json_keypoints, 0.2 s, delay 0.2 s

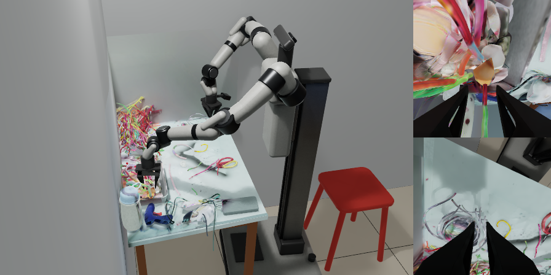R 251 -301 113, 0 -1 -100, -46 89 -1, 19. L 560 168 73, 0 26 -97, -100 1 0, 45. Camera 453 1585 1280, -8 -82 -56, -100 9 0
{"right": {"points": [250.4, -300.0, 233.0, 259.5, -317.8, 113.1, 241.5, -283.5, 112.9]}, "left": {"points": [559.5, 136.6, 188.7, 527.3, 168.0, 72.7, 592.7, 167.2, 72.9]}}

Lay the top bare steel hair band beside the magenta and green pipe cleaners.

{"right": {"points": [248.1, -301.5, 220.3, 257.5, -320.0, 100.4, 239.2, -284.2, 100.2]}, "left": {"points": [559.5, 136.7, 188.6, 527.3, 168.2, 72.6, 592.8, 167.4, 72.7]}}
